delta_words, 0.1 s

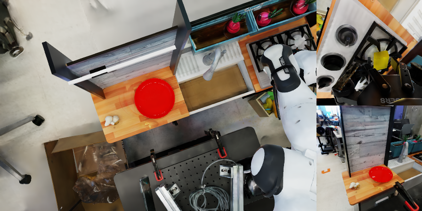R 505 1088 277, -5 92 38, -78 -27 56, 55. Camera 1248, 0 100 5, 100 0 0

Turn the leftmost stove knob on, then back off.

R up 21 near 10 tipaway 0 open 1
